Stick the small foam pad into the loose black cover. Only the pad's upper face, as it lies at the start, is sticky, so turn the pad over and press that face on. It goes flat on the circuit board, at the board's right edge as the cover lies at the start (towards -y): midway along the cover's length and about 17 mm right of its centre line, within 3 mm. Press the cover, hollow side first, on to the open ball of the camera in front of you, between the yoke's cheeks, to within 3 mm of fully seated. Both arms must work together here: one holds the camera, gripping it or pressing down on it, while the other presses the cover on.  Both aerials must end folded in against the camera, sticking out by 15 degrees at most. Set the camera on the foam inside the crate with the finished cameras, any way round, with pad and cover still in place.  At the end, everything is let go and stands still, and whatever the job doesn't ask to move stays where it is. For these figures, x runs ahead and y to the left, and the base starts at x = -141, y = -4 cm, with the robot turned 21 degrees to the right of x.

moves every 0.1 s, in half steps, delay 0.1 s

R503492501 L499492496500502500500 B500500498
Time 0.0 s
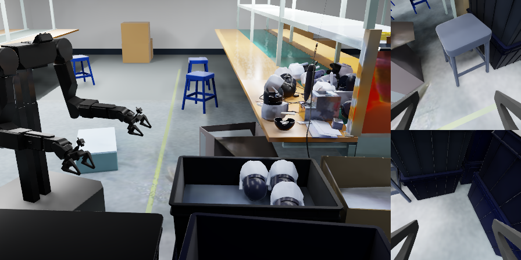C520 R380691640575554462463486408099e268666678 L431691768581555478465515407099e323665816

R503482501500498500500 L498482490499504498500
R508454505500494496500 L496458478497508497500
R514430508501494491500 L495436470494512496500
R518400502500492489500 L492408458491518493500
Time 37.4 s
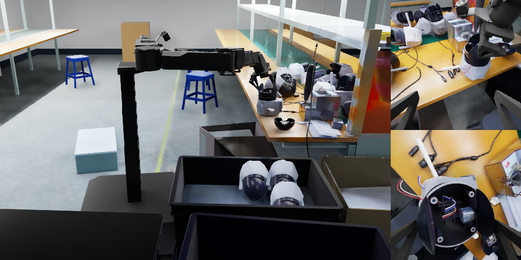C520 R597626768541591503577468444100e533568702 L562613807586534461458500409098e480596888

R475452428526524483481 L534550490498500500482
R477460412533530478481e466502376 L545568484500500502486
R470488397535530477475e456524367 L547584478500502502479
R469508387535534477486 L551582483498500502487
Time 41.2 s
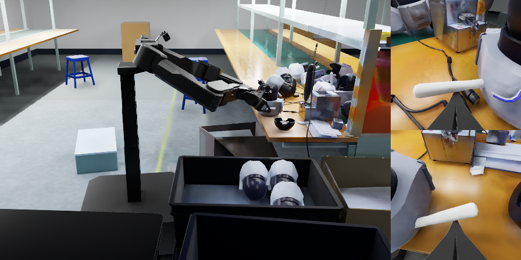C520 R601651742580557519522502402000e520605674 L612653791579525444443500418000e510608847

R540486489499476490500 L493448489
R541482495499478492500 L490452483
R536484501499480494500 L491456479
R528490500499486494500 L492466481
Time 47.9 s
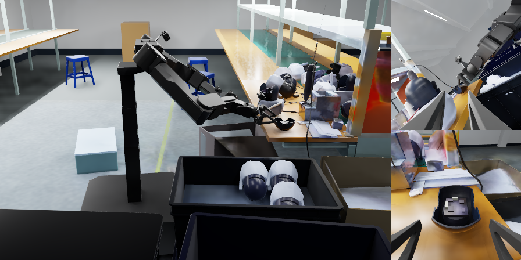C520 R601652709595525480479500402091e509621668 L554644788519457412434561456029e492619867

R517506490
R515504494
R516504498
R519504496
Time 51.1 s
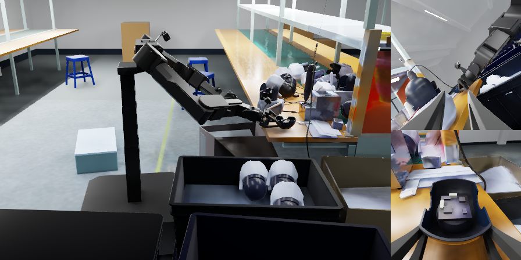C520 R608656707594527479478501402069e511621670 L554644788519457412434561456029e492619867

R479498459
R479502463
R479510473499500504490
R484510484
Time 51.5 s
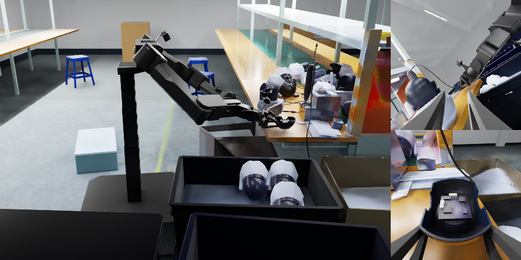C520 R605655701594527478478500403069e508620666 L554644788519457412434561456029e492619867

R486506484
R487508480
R488514484
R491518489
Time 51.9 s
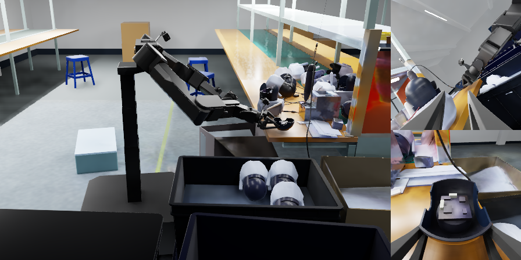C520 R603656699594527479478500402069e507620664 L554644788519457412434561456029e492619867

R493518493
R495518491
R497516494
R497512494
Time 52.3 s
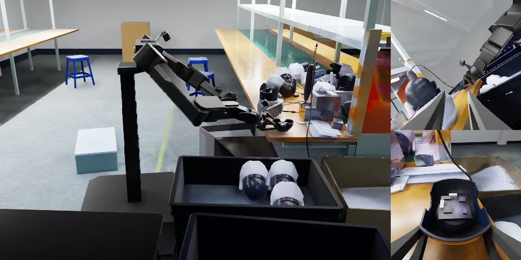C520 R603657699594527480479500402069e506621664 L554644788519457412434561456029e492619867

R497514492
R497512494
R497512494
R497512494
R497510494
R499510496
R500506498
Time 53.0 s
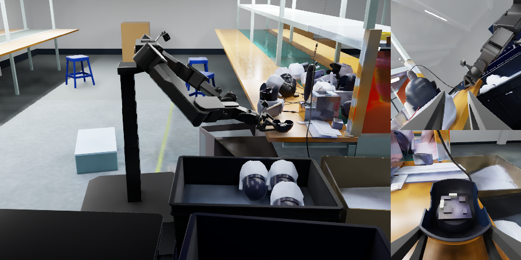C520 R603658699594528479478500402069e506621664 L554644788519457412434561456029e492619867

hold
hold
hold
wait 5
R500502500500500502514
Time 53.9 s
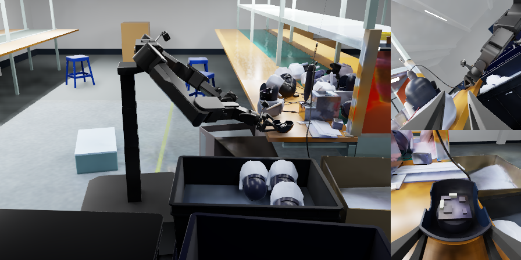C520 R603659698594528479478500402069e506621664 L554644788519457412434561456029e492619867

hold
R498500502500500500512
R496498503
R483492506500500500507
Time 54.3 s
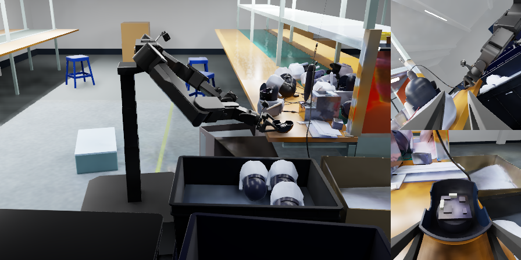C520 R603659698594528478477499403081e505621663 L554644788519457412434561456029e492619867

R471486508500500500507
R453478518
R443476519498494500500
R458470541500486502492
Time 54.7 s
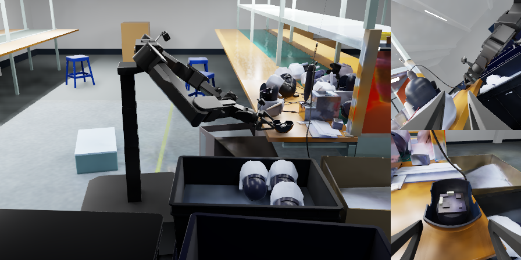C520 R597655699593528476475500403087e505620662 L554644788519457412434561456029e492619867

R476468557499480504492
R507464580497474504479
R536452590498468502485
R563458583498470502482
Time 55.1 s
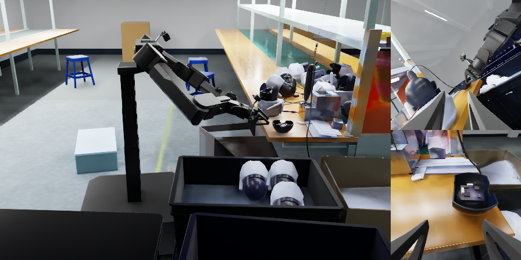C520 R593652710593534490489500401067e506617661 L554644788519457412434561456029e492619867

R575482575497472506491
R589510556497478508492
R602520536497484506500
R609530517495488505494
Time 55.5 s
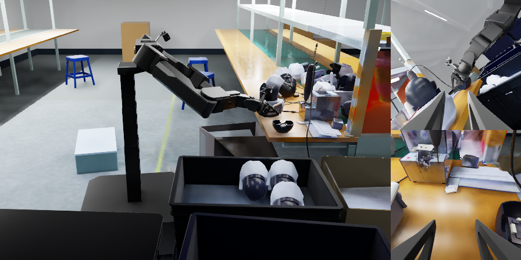C520 R610649727592537513513501401051e516610670 L554644788519457412434561456029e492619867

R609532513495488505500
R600532503495492505500
R593530498495496505500
R572528493496498503500
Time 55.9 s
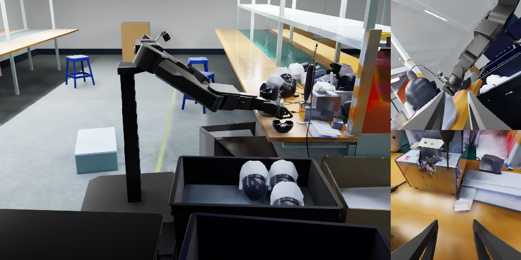C520 R629656733588541524526502403046e524608684 L554644788519457412434561456029e492619867

R558524490494500503500
R536520487494500503500
R528510484494504501500
R515500492
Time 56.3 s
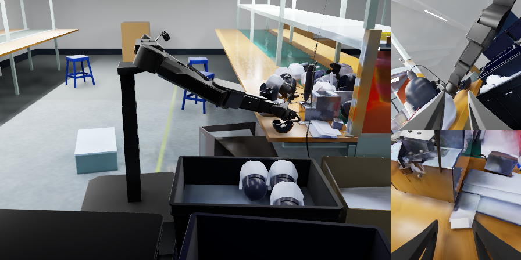C520 R636660732587543525527501404046e528606696 L554644788519457412434561456029e492619867

R508496497
R505492507
R503492508
R505492509
R505492511
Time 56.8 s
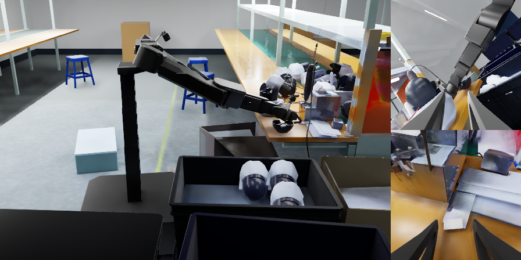C520 R637660730587544523526500403046e529606698 L554644788519457412434561456029e492619867

R503492508
R501498506
hold
hold
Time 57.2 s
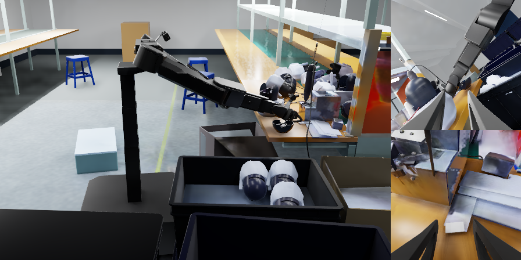C520 R637659731587543523526499403046e529605698 L554644788519457412434561456029e492619867

hold
R501504504
R503508506502500498500
R507512505
R508518499
R509516491
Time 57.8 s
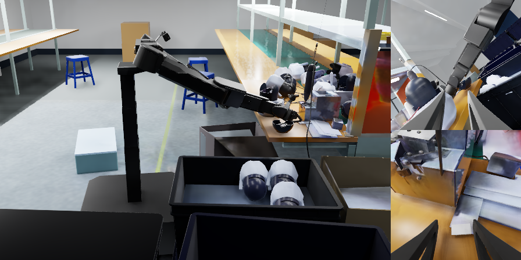C520 R638661734587542525528500404046e530605702 L554644788519457412434561456029e492619867

R508512485
R506510485
R504508486
R500508488
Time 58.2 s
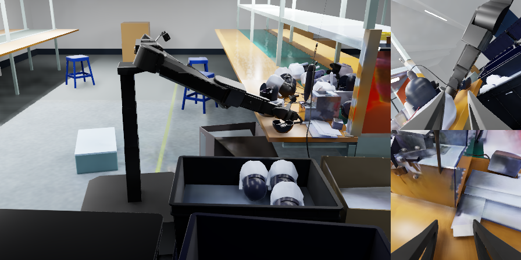C520 R639662734587542524527500404046e530605707 L554644788519457412434561456029e492619867

R500508488
R499508490
R499508490
R499506492
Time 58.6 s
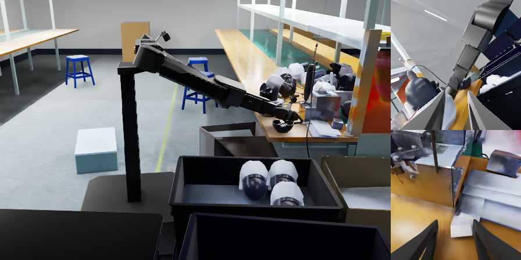C520 R639662733587542524526500403046e530605708 L554644788519457412434561456029e492619867

R498506498
R498504498
R498504498
hold
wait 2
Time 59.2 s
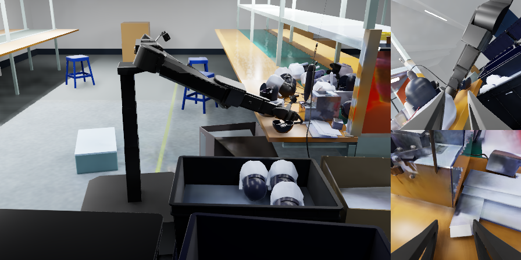C520 R639662733587542524526500404046e530605708 L554644788519457412434561456029e492619867

hold
R501502496
R501502494
R501502494
R501504490
R502504488
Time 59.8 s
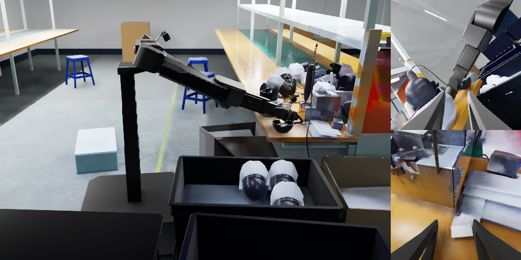C520 R639662734587542524527500404046e530605708 L554644788519457412434561456029e492619867

R501504490
R501504492
R501504494
R501504496
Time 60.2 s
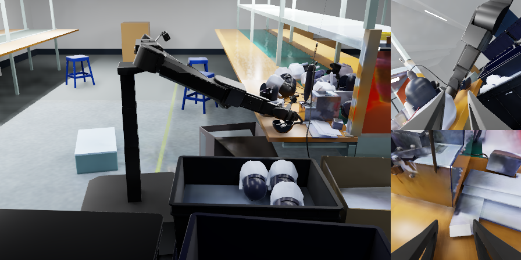C520 R639662733587542525527500404046e530605708 L554644788519457412434561456029e492619867

R501504496
R500504498
hold
hold
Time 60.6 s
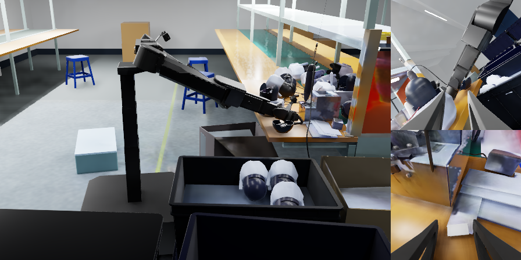C520 R639662732587542524526500403046e530605708 L554644788519457412434561456029e492619867

R499504504
R499502504
hold
R499502504
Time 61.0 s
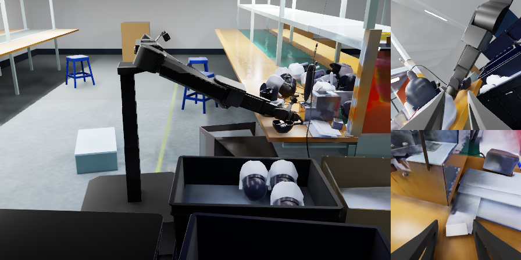C520 R639663731588542523526500403046e530605708 L554644788519457412434561456029e492619867

R499500508
hold
R499500508
hold
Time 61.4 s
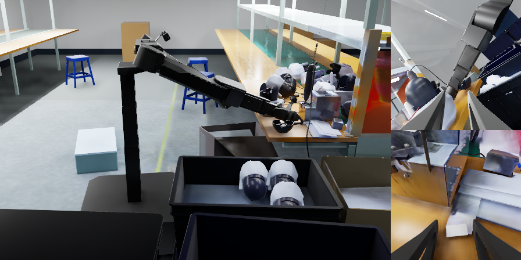C520 R639662732588542523526500403046e530605708 L554644788519457412434561456029e492619867

hold
hold
R500502500500498498474
R500502498500498498474
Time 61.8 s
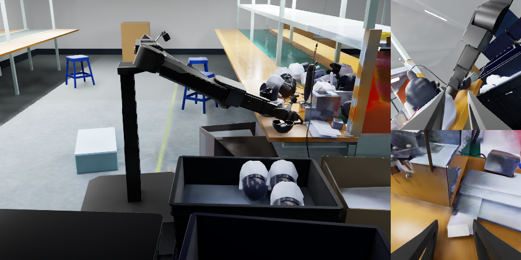C520 R639662733588542524527500404040e530605708 L554644788519457412434561456029e492619867

R501504494500502500487
R501504494
hold
hold
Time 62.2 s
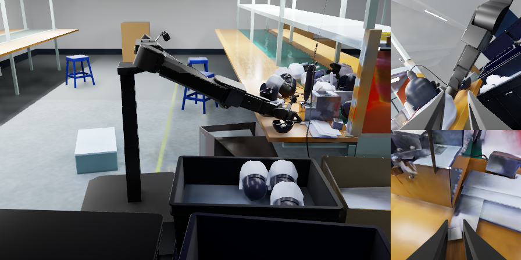C520 R639662733588541525527500404019e530605708 L554644788519457412434561456029e492619867

hold
hold
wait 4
R500498500
R498492500
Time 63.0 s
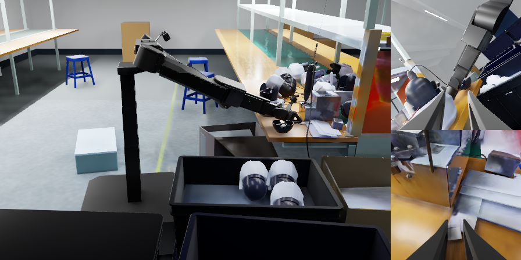C520 R639662732588541524526500404019e530605707 L554644788519457412434561456029e492619867

R494488501500498500510
R491488505502496500510
R489494509502496500515
R486498512502498500511
